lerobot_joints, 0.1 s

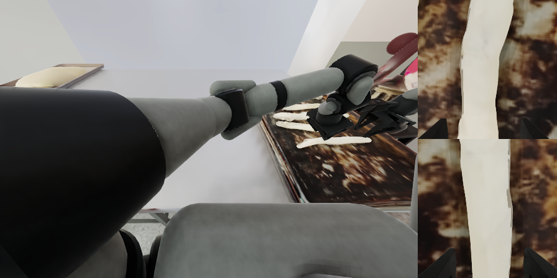R joints -48 88 -39 -72 18 -29 -90, 411 -515 111, 0 27 -96, 100 1 0, 39. L joints -64 -32 -56 -68 48 74 -4, 395 -352 114, 14 -47 -87, -98 -16 -7, 42. Torso joints 577. Base. Camera 66 61 422, 70 0 -72, 0 -100 0
{"right_j1.pos": -48.3, "right_j2.pos": 87.9, "right_j3.pos": -39.4, "right_j4.pos": -72.3, "right_j5.pos": 17.7, "right_j6.pos": -28.9, "right_j7.pos": -89.7, "right_grip.pos": 44, "left_j1.pos": -64.4, "left_j2.pos": -31.5, "left_j3.pos": -56.1, "left_j4.pos": -67.7, "left_j5.pos": 48.2, "left_j6.pos": 74.2, "left_j7.pos": -3.9, "left_grip.pos": 46, "t1.pos": 576.9, "forward.pos": 0.0, "left.pos": 0.0, "turn_left.pos": 0.0}

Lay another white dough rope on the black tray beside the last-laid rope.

{"right_j1.pos": -52.6, "right_j2.pos": 90.7, "right_j3.pos": -43.9, "right_j4.pos": -82.2, "right_j5.pos": 19.2, "right_j6.pos": -20.6, "right_j7.pos": -87.8, "right_grip.pos": 44, "left_j1.pos": -68.1, "left_j2.pos": -21.9, "left_j3.pos": -55.6, "left_j4.pos": -78.5, "left_j5.pos": 57.5, "left_j6.pos": 76.8, "left_j7.pos": -0.3, "left_grip.pos": 48, "t1.pos": 576.9, "forward.pos": 0.0, "left.pos": 0.1, "turn_left.pos": 0.0}
